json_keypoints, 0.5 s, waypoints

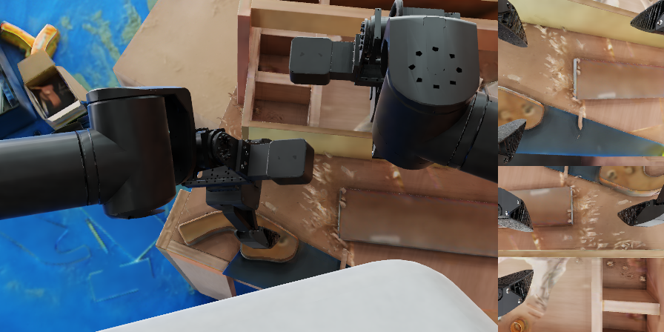R 444 -184 135, 0 -7 -100, 99 -12 1, 52. L 353 -47 63, -6 -50 -87, -99 12 -1, 92. Camera 144 6 922, 30 0 -95, -1 -100 0
{"right": {"points": [444.3, -175.5, 254.4, 408.3, -179.7, 134.5, 479.5, -188.3, 134.9]}, "left": {"points": [359.4, 12.8, 167.3, 297.2, -40.2, 63.1, 408.4, -53.6, 63.8]}}

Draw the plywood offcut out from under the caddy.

{"right": {"points": [445.0, -175.8, 256.3, 409.1, -180.1, 136.3, 481.0, -188.8, 136.9]}, "left": {"points": [359.5, 12.8, 167.4, 297.2, -40.3, 63.2, 408.8, -53.7, 64.0]}}
